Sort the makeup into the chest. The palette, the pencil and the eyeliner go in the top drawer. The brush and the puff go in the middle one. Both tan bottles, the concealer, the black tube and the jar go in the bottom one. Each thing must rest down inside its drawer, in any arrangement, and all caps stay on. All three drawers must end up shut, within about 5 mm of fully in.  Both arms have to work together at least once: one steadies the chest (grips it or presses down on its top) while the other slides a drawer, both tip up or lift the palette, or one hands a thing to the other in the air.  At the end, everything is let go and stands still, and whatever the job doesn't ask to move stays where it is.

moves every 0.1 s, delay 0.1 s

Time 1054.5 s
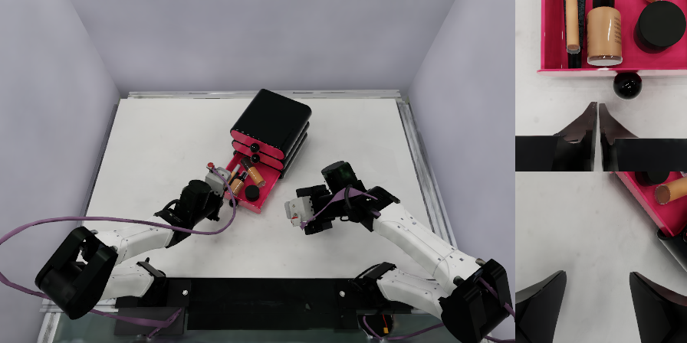C559 R530711338435574519480460589060 L469729357540560570587499451004

L502513506
L501510505
L501507504
L500504503
L500504503
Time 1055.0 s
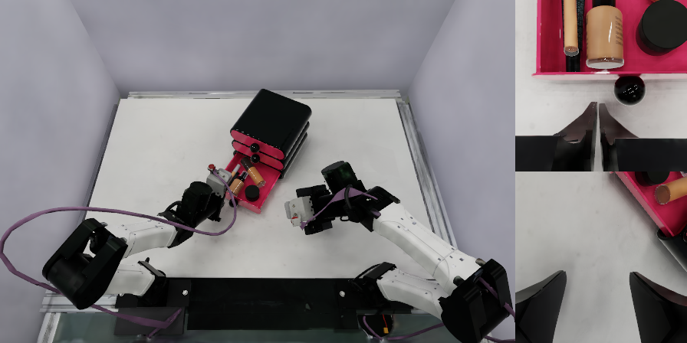C559 R530711338435574519480460589060 L470732358540559570587499451004

L499505502
L499506502
L499506501
L499504500
hold
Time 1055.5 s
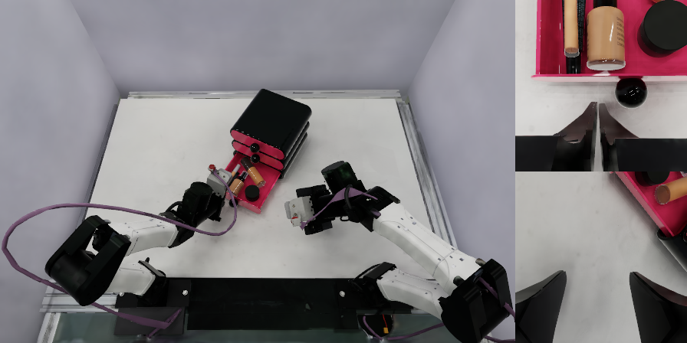C559 R530711338435574519480460589060 L470733358540558571587500451004

hold
hold
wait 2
L501500502
L503500504
L507500511
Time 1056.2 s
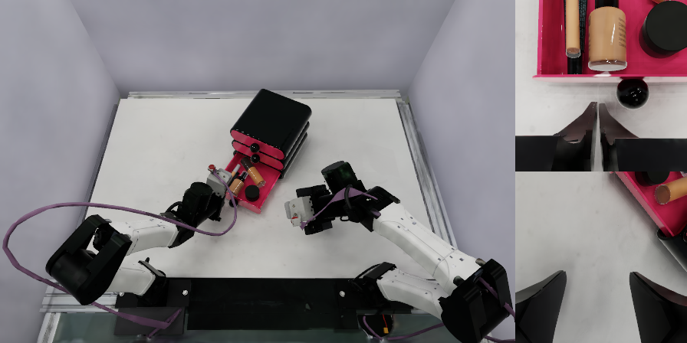C559 R530711338435574519480460589060 L470733359539558571588500452004

L511499519501500499500
L516494532505500497500
L521486545510500494500
L523481554515501491500
L523479559518501489500
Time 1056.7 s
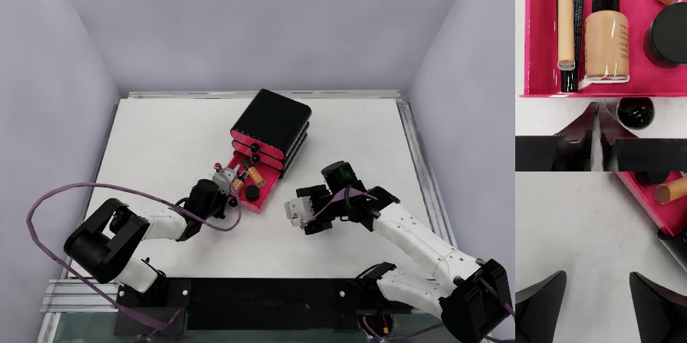C559 R530711338435574519480460589060 L472738363538560570587501451004

L520477554517500489500
L522474556518501489500
L523474554517501490500
L520475546515501491500
L520475545515501491500
